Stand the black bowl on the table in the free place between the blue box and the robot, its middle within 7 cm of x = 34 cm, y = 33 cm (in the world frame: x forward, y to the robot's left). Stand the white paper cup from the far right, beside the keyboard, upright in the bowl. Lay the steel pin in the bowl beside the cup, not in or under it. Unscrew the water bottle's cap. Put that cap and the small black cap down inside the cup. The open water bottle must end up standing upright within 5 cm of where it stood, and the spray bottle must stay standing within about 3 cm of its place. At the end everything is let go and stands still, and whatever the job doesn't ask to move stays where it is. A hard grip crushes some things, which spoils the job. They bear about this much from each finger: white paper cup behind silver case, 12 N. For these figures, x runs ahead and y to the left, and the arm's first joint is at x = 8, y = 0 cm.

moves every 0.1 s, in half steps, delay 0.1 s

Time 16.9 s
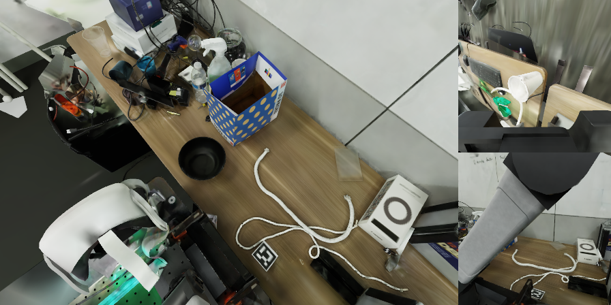C566 R594647133543582462439557555042

R538528470490500491506
R544540463490500491506
R549542460490500489500
R553532458487500488500
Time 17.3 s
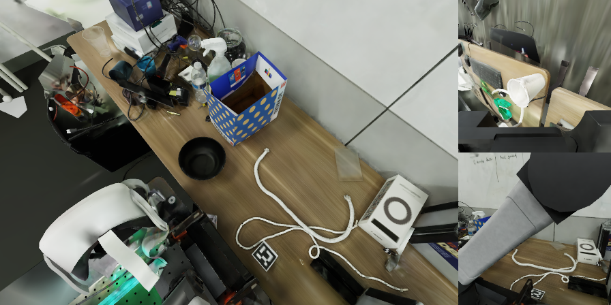C566 R598654130545580460440560554048

R552520461487500488500
R551514463488500489500
R543514470490500491500
R536516475494500494500
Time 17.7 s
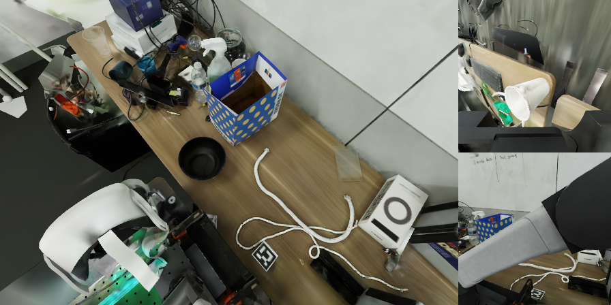C566 R603661125547577458443563552048

R530518481494500496500
R528518484
R524516485
R524516485
